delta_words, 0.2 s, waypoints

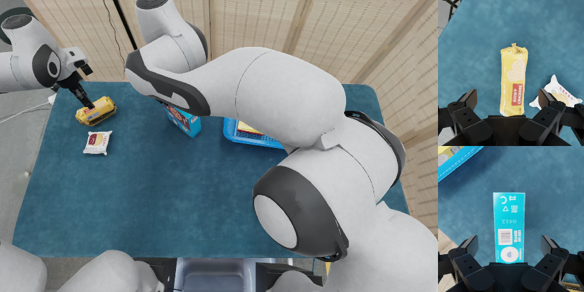R -132 651 456, 0 100 1, -67 0 -74, 85. L -491 743 501, 0 100 -1, 62 -1 -79, 85. Camera 866, 1 92 39, 100 -1 0

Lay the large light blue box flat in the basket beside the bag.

R left 3 down 5 away 4 tipaway 0 L right 0 open 1
